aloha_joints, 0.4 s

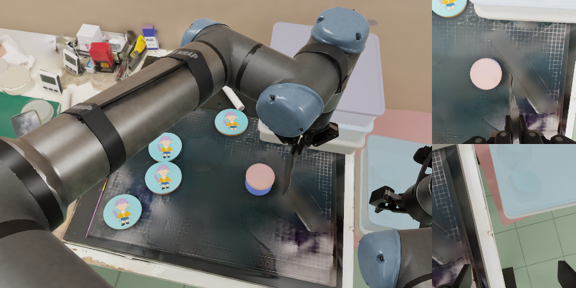R joints -72 -64 -139 -58 85 27, 350 -298 165, 18 -3 -98, -17 -99 0, 88. L joints -112 -93 -102 -76 90 -29, 415 -59 242, 0 0 -100, 12 -99 0, 10. Camera -6 10 875, 52 13 -85, 25 -97 0
[-1.948, -1.618, -1.777, -1.321, 1.572, -0.508, 0.11, -1.257, -1.123, -2.427, -1.005, 1.490, 0.474, 1.00]

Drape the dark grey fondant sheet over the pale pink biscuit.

[-1.952, -1.654, -1.741, -1.320, 1.571, -0.512, 0.11, -1.257, -1.123, -2.427, -1.005, 1.490, 0.474, 1.00]
